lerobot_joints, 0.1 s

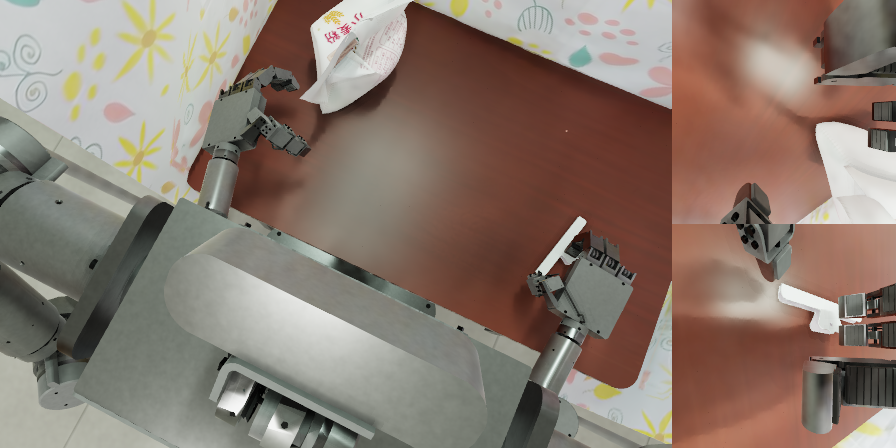R joints -139 69 -138 132 65 57 92, 308 -361 48, 19 15 -97, -78 62 -6, 64, tips -59 -55 143, -76 -128 142, -53 -148 141, -6 -90 64. L joints 114 105 -50 -96 104 55 -119, 322 228 112, 19 -71 -68, 67 60 -44, 124, tips -62 49 146, -92 188 127, -71 214 122, -11 105 33. Camera 64 3 932, 15 7 -99, 44 -90 0
{"right_j1.pos": -139.1, "right_j2.pos": 69.2, "right_j3.pos": -138.2, "right_j4.pos": 132.1, "right_j5.pos": 64.8, "right_j6.pos": 56.6, "right_j7.pos": 91.7, "right_grip.pos": 52, "right_thumb_x.pos": -59.0, "right_thumb_y.pos": -55.4, "right_thumb_z.pos": 143.4, "right_index_x.pos": -75.8, "right_index_y.pos": -127.7, "right_index_z.pos": 142.0, "right_middle_x.pos": -52.9, "right_middle_y.pos": -148.2, "right_middle_z.pos": 140.8, "right_ring_x.pos": -5.6, "right_ring_y.pos": -89.9, "right_ring_z.pos": 63.6, "left_j1.pos": 114.2, "left_j2.pos": 105.2, "left_j3.pos": -49.8, "left_j4.pos": -95.5, "left_j5.pos": 103.9, "left_j6.pos": 55.1, "left_j7.pos": -118.8, "left_grip.pos": 96, "left_thumb_x.pos": -61.5, "left_thumb_y.pos": 49.3, "left_thumb_z.pos": 146.1, "left_index_x.pos": -92.4, "left_index_y.pos": 188.3, "left_index_z.pos": 127.2, "left_middle_x.pos": -70.6, "left_middle_y.pos": 214.3, "left_middle_z.pos": 121.8, "left_ring_x.pos": -10.9, "left_ring_y.pos": 104.8, "left_ring_z.pos": 32.7}

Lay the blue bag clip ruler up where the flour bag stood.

{"right_j1.pos": -133.6, "right_j2.pos": 61.5, "right_j3.pos": -130.4, "right_j4.pos": 129.9, "right_j5.pos": 70.7, "right_j6.pos": 54.0, "right_j7.pos": 97.4, "right_grip.pos": 53, "right_thumb_x.pos": -58.9, "right_thumb_y.pos": -56.1, "right_thumb_z.pos": 143.0, "right_index_x.pos": -75.3, "right_index_y.pos": -126.9, "right_index_z.pos": 141.6, "right_middle_x.pos": -52.6, "right_middle_y.pos": -147.7, "right_middle_z.pos": 140.6, "right_ring_x.pos": -5.7, "right_ring_y.pos": -89.7, "right_ring_z.pos": 63.0, "left_j1.pos": 114.2, "left_j2.pos": 105.2, "left_j3.pos": -49.8, "left_j4.pos": -95.5, "left_j5.pos": 103.9, "left_j6.pos": 55.1, "left_j7.pos": -118.8, "left_grip.pos": 96, "left_thumb_x.pos": -61.3, "left_thumb_y.pos": 50.0, "left_thumb_z.pos": 145.9, "left_index_x.pos": -92.9, "left_index_y.pos": 188.9, "left_index_z.pos": 127.0, "left_middle_x.pos": -70.5, "left_middle_y.pos": 214.0, "left_middle_z.pos": 121.9, "left_ring_x.pos": -11.0, "left_ring_y.pos": 104.8, "left_ring_z.pos": 32.3}
